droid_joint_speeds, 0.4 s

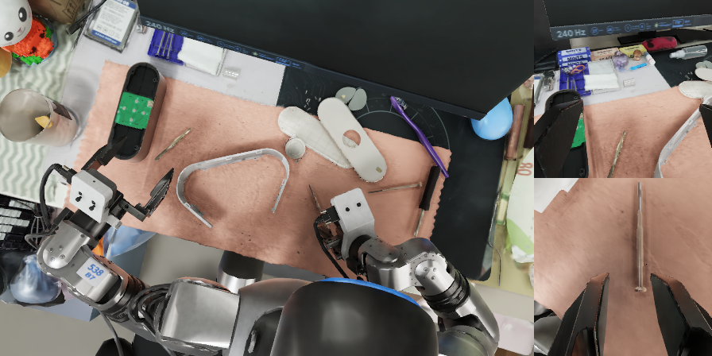R joints -19 -34 36 -43 109 61 -71, 126 -25 47, 21 43 -88, 54 -80 -26, 28. L joints 10 19 78 -40 -16 50 -83, 162 280 177, 90 -34 -27, -35 -94 1, 82. Camera 142 92 765, 6 1 -100, 23 -97 0

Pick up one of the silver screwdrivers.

[-0.01, 0.01, 0.00, 0.05, -0.07, 0.03, 0.08, 0.72, 0.00, 0.00, 0.00, 0.00, 0.00, 0.00, 0.00, 0.00]
